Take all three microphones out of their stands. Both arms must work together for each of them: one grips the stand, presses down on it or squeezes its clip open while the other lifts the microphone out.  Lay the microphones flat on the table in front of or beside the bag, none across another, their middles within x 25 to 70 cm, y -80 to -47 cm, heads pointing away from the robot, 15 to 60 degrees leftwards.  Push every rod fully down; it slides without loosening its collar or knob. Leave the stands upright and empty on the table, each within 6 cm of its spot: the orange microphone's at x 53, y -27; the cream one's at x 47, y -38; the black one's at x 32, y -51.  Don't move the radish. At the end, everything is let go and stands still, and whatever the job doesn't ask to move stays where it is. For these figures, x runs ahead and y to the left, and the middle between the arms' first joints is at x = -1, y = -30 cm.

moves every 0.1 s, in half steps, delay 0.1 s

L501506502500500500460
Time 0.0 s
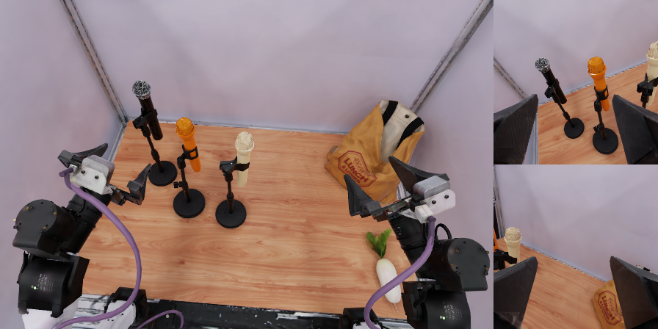C557 R563621331463473589593481532091 L443628340537488592590528468091

L502514506497502499460
L504534513495504497467
L505546517494506494493
L509558522495510491500
L513558523498512488500
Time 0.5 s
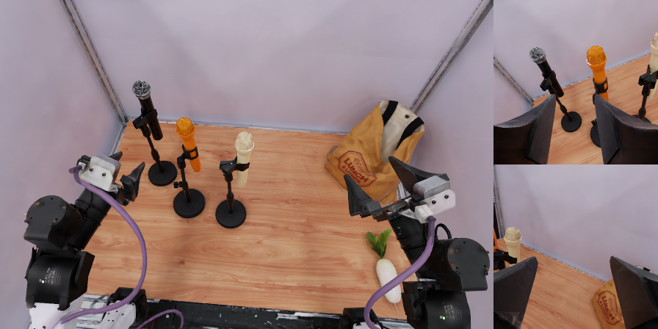C557 R563621331463473589593481532091 L443639344536495593591525466046

L516556524500514485500
L520552523500516485500
L518548524502516485500
L518546524502516487500
L518550526502516487500
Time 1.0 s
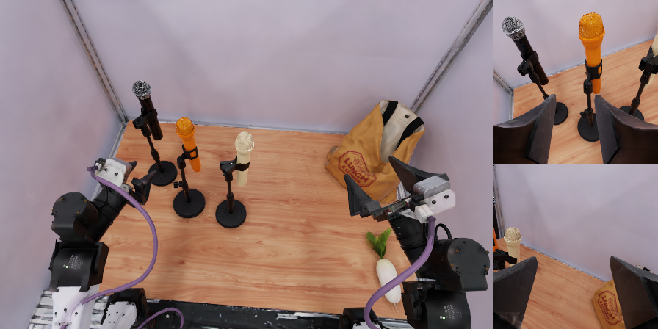C557 R563621331463473589593481532091 L444657351541501591590514459046

L519550528502518487500
L519550528502516487500
L517548528502516487500
L516524518505514490500
L514516517508512491500
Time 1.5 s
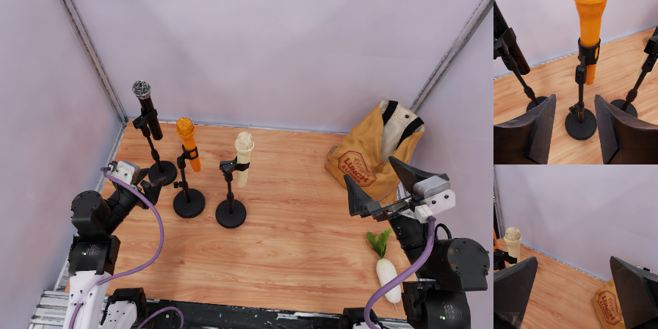C557 R563621331463473589593481532091 L446673357547506588588504453046

L512506513508510491500
L512510513508510493500
L510512512506508492500
L507510510506508494500
L507502508506508494500
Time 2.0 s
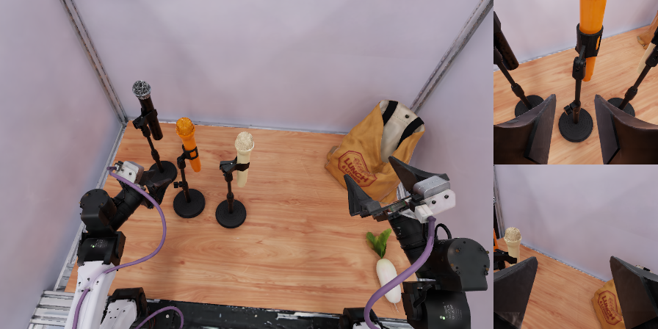C557 R563621331463473589593481532091 L447680359550505586586500449046

L506498506507506496500
L508498504507506496500
L508500504505506496500
L507498502505506496500
L505496503506506498500
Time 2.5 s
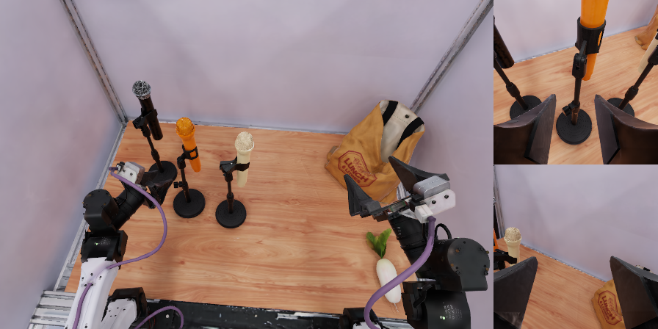C557 R563621331463473589593481532091 L447682361552505585585498448046

L504496501506504498500
L504494501506504498500
L504492501506504498500
L504490499506504498500
L504490499506504498500
